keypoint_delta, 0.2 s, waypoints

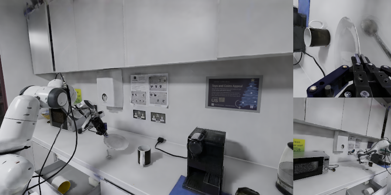R -311 425 1041, 62 62 -47, -61 77 21, 4. Camera 551, 0 13 99, 100 2 0

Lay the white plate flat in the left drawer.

R464479465501514519503506514
